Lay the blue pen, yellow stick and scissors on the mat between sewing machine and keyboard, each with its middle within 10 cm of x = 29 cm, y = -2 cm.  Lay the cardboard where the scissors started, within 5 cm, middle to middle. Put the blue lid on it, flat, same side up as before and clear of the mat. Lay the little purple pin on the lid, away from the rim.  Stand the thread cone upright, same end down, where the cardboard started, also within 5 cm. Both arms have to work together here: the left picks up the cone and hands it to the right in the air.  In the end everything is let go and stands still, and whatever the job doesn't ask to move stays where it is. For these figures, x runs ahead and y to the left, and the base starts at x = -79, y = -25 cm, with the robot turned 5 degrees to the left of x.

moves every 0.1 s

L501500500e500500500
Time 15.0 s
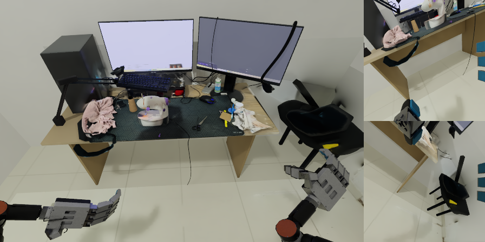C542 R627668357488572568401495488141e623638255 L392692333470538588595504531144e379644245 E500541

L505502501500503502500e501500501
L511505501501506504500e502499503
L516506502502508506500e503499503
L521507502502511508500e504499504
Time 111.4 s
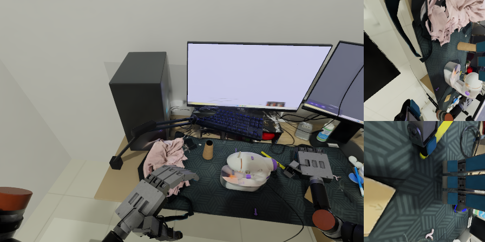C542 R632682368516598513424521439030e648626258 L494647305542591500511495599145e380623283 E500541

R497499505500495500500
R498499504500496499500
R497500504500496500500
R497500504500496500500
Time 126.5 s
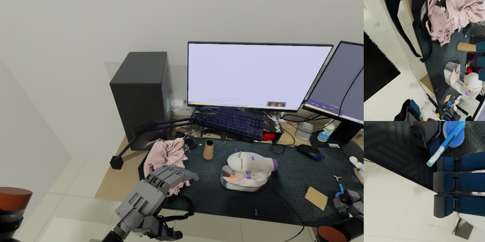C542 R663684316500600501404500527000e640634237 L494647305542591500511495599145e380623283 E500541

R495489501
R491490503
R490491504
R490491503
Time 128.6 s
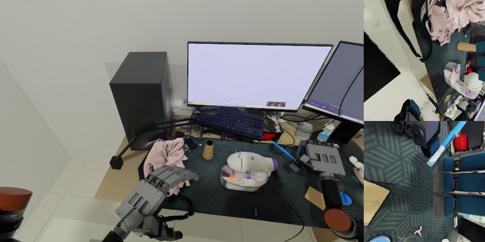C542 R628667368506597523427520435000e657620257 L494647305542591500511495599145e380623283 E500541

R492516505494486494500e511486508
R497513501495490495500e509489506
R500508500496494497500e505494503
R501503500e502498501
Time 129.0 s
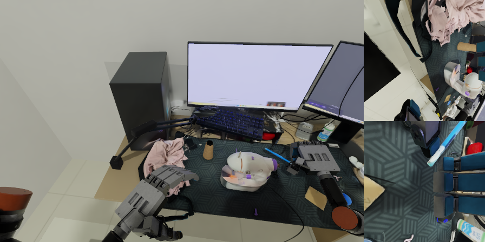C542 R626672368509598517438519424000e661616260 L494647305542591500511495599145e380623283 E500541

hold
hold
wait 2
R498500503501499500500e498501502
R493502508502496499500e496500507
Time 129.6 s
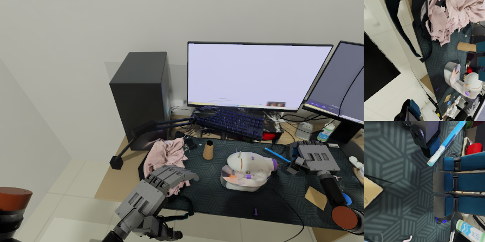C542 R625672369509598518439520423000e660616261 L494647305542591500511495599145e380623283 E500541

R488505514503492499500e494499513
R486506518503489499500e492498518
R487508519502488497500e491496520
R490510518500489496500e490496520
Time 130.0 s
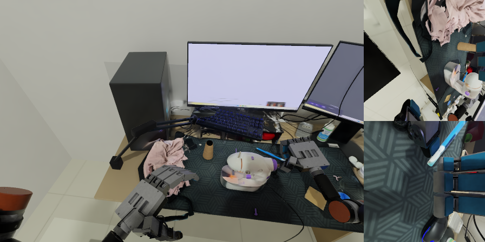C542 R619676377507597522453523415000e657615268 L494647305542591500511495599145e380623283 E500541

R494509516499490497500e491496518
R498507513499492497500e493496514
R501504508500496497500e495497509
R500501503e498499503
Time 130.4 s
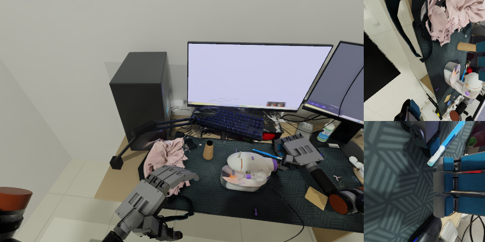C541 R618679381509597522462524411000e654613273 L494647305542591500511495599145e380623283 E500541

hold
hold
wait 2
R499505501
R498509502
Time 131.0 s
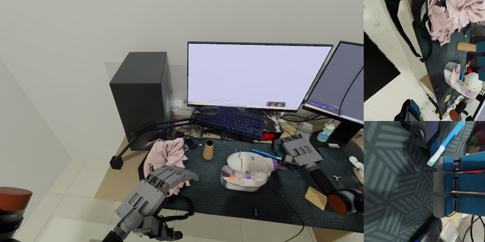C541 R618680382509597523462524411000e653614274 L494647305542591500511495599145e380623283 E500541

R498506501
R498506501
R497508501
R497508501
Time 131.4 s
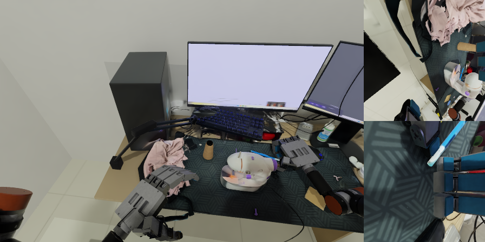C541 R617683382509597523462524411000e650616275 L494647305542591500511495599145e380623283 E500541

R499502501499500500524
R500497500499500500524
R500497500500500500513
hold
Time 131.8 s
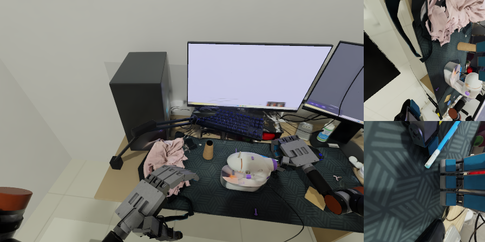C541 R617683382509597522462524410019e650615275 L494647305542591500511495599145e380623283 E500541

R500494500
R501488499
R503486498
R505487497
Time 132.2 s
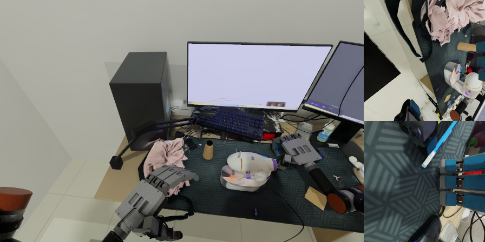C541 R617678382509597522463523410020e654613274 L494647305542591500511495599145e380623283 E500541

R505489497
R503494499
hold
hold
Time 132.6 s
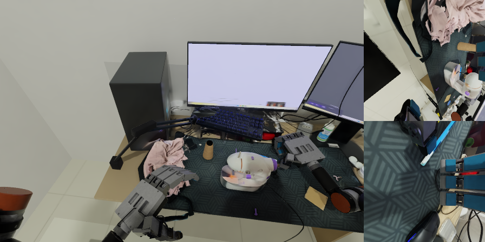C542 R619676381509597522462523410020e657611272 L494647305542591500511495599145e380623283 E500541

hold
R506501496e504498498
R521503484499501500500e515493490
R540505467498502499500e529486479
R556506452496504499500e537478470
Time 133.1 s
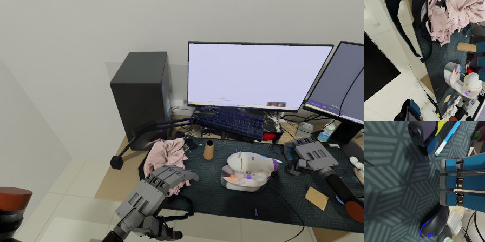C542 R631677371509598520461522411021e665607266 L494647305542591500511495599145e380623283 E500541

R568506439495507499500e541471463
R572503431494509500500e538467459
R567500429493510501500e532465458
R558496435494511500500e525467462
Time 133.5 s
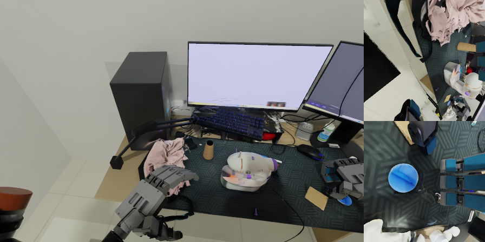C542 R656678345510599511450515414021e679595251 L494647305542591500511495599145e380623283 E500541

R547494448495510500500e517472469
R528495468497506501500e509482481
R511498488e503493493
R502500498
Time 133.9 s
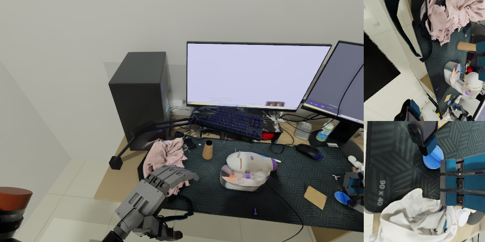C541 R662674329510599505442510419021e677585242 L488645305542591500511495599145e374621283 E500541

hold
hold
hold
R500502501500500499523
R499505502500500499523
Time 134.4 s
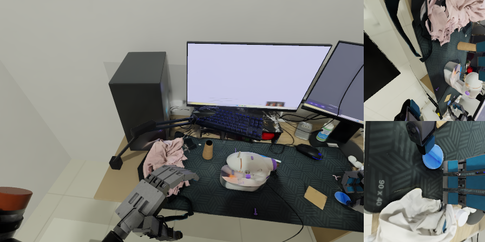C541 R662675330511599505442511419038e677585242 L488645305542591500511495599145e374621283 E500541

R499506502500500500531
R499506502500500500524
R499506501500500500510
R500506500
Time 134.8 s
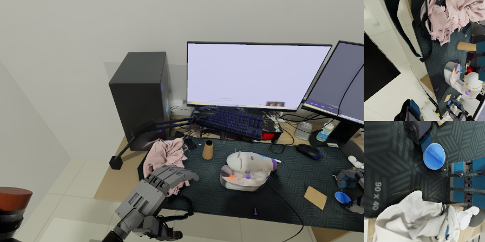C541 R662677330511599506442511419064e676587244 L488645305542591500511495599145e374621283 E500541

R500506500
R499506500
R500505499500500500494
R500504499500500500494
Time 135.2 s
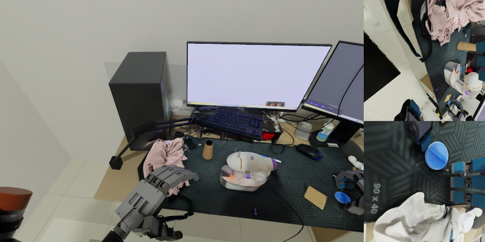C541 R662679330510599506442511419064e676589245 L488645305542591500511495599145e374621283 E500541

R500503500500500500491
hold
R500502500499500500495
R500501499499500499494
